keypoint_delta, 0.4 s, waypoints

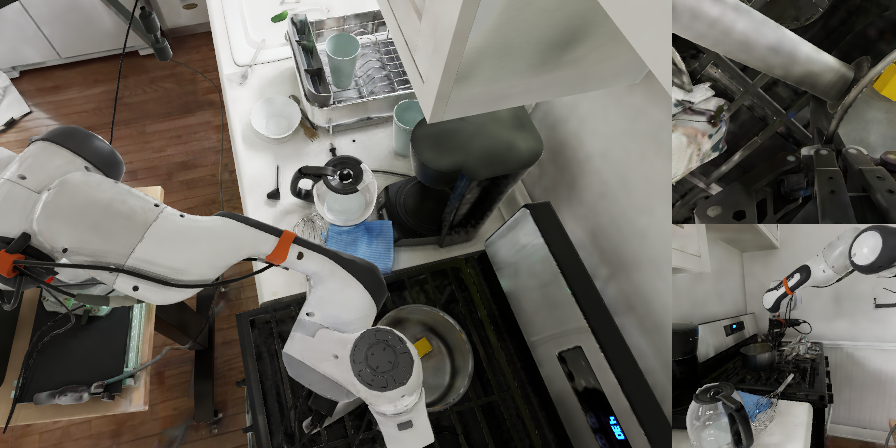R 108 832 56, 18 98 -5, 47 -4 88, 4. Camera 958, 0 90 44, 100 0 0

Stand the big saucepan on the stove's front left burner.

R495463504504500511499499503
